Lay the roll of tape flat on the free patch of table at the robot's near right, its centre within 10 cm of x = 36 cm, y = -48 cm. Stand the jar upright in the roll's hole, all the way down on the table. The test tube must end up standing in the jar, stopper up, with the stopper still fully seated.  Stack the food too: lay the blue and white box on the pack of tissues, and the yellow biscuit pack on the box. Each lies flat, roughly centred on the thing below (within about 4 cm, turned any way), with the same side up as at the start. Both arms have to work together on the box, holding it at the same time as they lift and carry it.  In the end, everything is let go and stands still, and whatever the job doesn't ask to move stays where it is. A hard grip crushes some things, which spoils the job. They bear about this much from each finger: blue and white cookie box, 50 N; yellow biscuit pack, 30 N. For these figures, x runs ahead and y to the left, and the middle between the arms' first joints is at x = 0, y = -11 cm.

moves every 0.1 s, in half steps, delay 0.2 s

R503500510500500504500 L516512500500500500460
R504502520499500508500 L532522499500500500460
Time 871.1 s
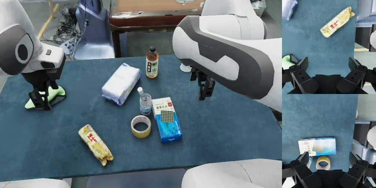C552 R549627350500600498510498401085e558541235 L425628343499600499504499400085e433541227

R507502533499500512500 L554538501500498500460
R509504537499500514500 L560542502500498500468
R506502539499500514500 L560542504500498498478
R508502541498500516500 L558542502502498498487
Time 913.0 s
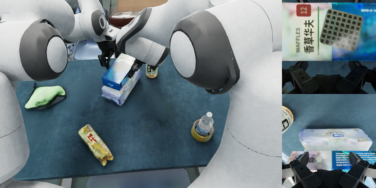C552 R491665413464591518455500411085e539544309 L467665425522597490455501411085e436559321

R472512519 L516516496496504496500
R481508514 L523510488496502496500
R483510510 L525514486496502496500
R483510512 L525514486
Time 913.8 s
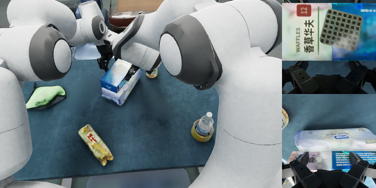C552 R488673415465592519452500412085e536549315 L465673428522597490453501412085e436564326

R481500512 L523504486
R481494512 L523500486
R481494512 L523500486
R481494512 L523500486
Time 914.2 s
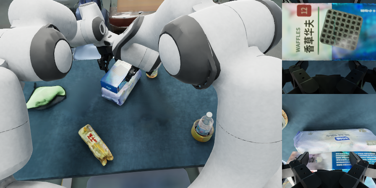C552 R488674415465592519452500412085e535549316 L465674428522597490453501412085e436565326

R481494512 L523500486
R481494512 L523502486496502496500
R481494512 L523502486496502496500
R481494512 L523502486496502496500
R491494505 L515500491
R502494500 L504500496
R511494495 L494500501
R519494490 L485500509
R515492491 L487480509
R505488494 L495462506
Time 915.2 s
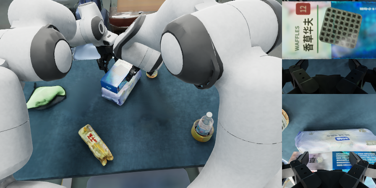C552 R489674415464591520452500412085e536549315 L464674428522597488452500412085e435565326

R496482498 L499438494
R500480498 L495428487
R504482496 L493438485
R504480496 L494468461498504500500
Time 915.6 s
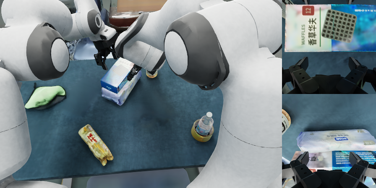C552 R490671414463591520452500412085e538547313 L462666429523597488452501412085e434563325

R502476496 L494492437498508498500
R502472496 L493496423498508498500
R508470497 L493490427500506496500
R512472497 L495494429500506496500
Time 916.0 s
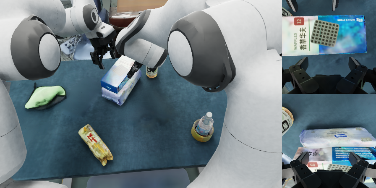C552 R491666414463591520452500412085e539545310 L460660420522596486449499414085e434556318

R514470497 L495502429500506496500
R518474498 L493500427500508498500
R526478498 L495496427500508498500
R530484499 L497496427500506496500
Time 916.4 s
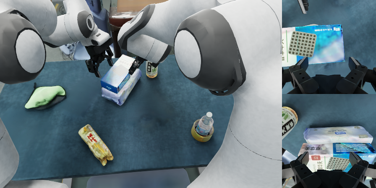C552 R493660414463591520452500412085e541543307 L458660406523596484445499417085e433547308

R532486499 L495498427500506496500
R532488499 L493498427500506498500
R534492501 L495498429500506498500
R534492501 L497500429500508496500
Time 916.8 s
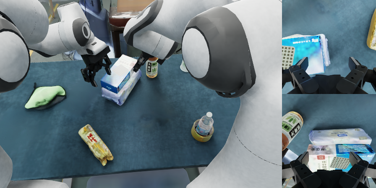C552 R499656414463591520452500412085e543541304 L457659391523596482441499419085e432541297

R534490501 L493502429500508496500
R534490499 L493502429500506498500
R534490499 L495506427500506498500
R532492501 L495510429500506496500
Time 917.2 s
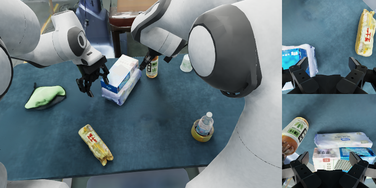C552 R506655415464591520452500412085e545540303 L455660376523595480437499423085e432537287

R532492501 L495514431500506496500
R534492501 L494518433500506498500
R534490501 L494524433500508498500
R532490501 L496526435500508498500
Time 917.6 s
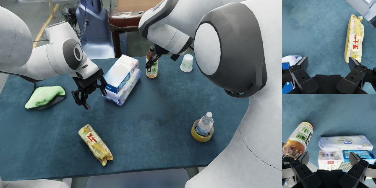C552 R513653416464591520452500412085e547539302 L454662362523595478433499426085e433534277

R528492501 L496532437500506498500
R528494501 L496534439500506498500
R526492500 L498536440500506496500
R514494499 L499520466
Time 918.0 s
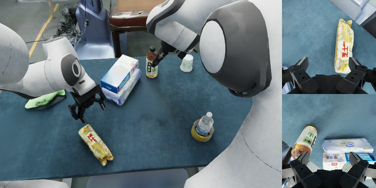C552 R520651416464591520452500412085e549539301 L452668348522595476429499429085e433533271

R510496499 L498516474500504498500
R508498501 L498518474
R512498501 L497526464500504498500
R510496501 L499522472
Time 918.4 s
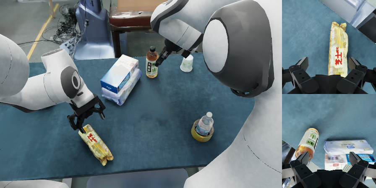C552 R523650416463591520452500412085e550538300 L451673340523594475427500432085e433533269

R506496501 L500512480500502498500
R504498498 L501506486
R506498499 L501506490
R506498499 L501506490502502498500
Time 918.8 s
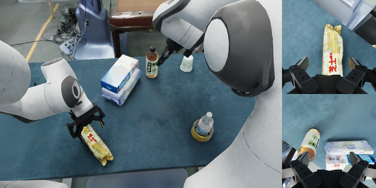C552 R525650417464591520452500412085e550538300 L451678335523594474426500433085e433533268

R504498498 L501508488
R504498498 L501508486
R504498500 L501506488500502498500
R506498501 L501506490
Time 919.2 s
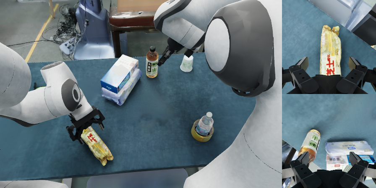C552 R526649417464591520452500412085e551538300 L451679333523594474425500434085e433533268

L500502496
hold
hold
hold
